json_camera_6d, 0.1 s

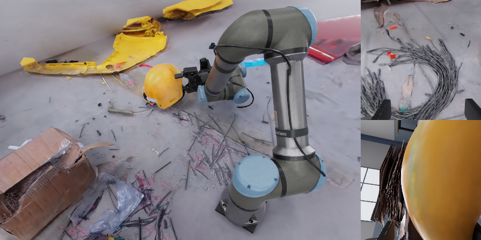R -22 -169 1067, -98 19 1, 11 51 85, 88. L -560 348 179, -42 38 83, 57 -60 56, 87. Camera 795, -1 -68 -73
{"right": {"position": [-0.022, -0.169, 1.067], "rotation": [-0.154, -0.840, 0.521, 0.109, 0.509, 0.854], "gripper": 0.088}, "left": {"position": [-0.560, 0.348, 0.179], "rotation": [-0.705, -0.708, -0.031, 0.573, -0.595, 0.563], "gripper": 0.087}}

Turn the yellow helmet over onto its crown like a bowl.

{"right": {"position": [-0.029, -0.182, 1.057], "rotation": [-0.154, -0.845, 0.513, 0.108, 0.501, 0.858], "gripper": 0.088}, "left": {"position": [-0.560, 0.348, 0.179], "rotation": [-0.705, -0.708, -0.031, 0.573, -0.595, 0.563], "gripper": 0.087}}
